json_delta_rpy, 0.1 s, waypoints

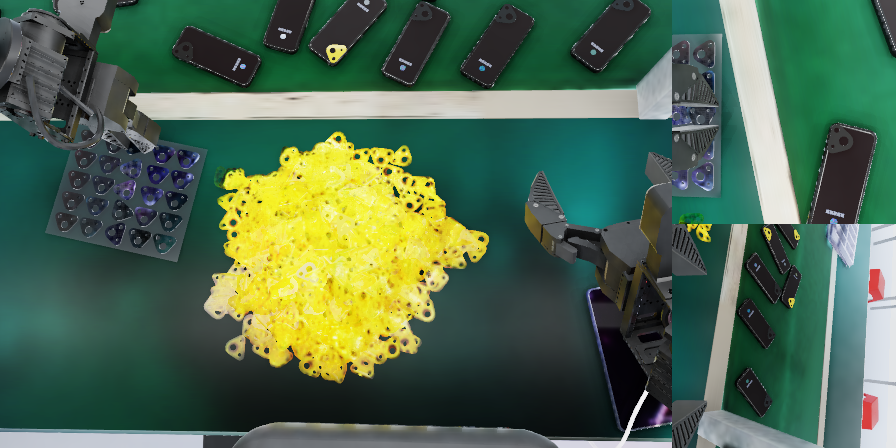R 372 -225 139, 80 14 -58, 18 -98 0, 108. L 437 293 26, 1 0 -100, -20 -98 -1, 18. Camera 153 3 870, 20 5 -98, 1 -100 -4

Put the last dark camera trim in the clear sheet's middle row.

{"left": {"position": {"x": -0.9, "y": 0.1, "z": -2.2}, "rotation": {"roll": -0.6, "pitch": 0.2, "yaw": -0.5}, "grip": 0.12}}
